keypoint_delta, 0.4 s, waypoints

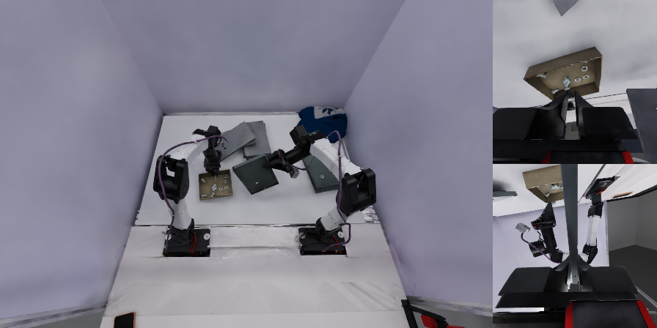R 81 725 411, -82 51 -25, 19 -16 -97, 11. L -153 885 453, 11 99 -4, 99 -11 -6, 15. Camera 969, 0 87 50, 100 0 0

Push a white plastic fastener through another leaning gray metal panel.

R500500500502498489498502511 L576451513567466483602476471
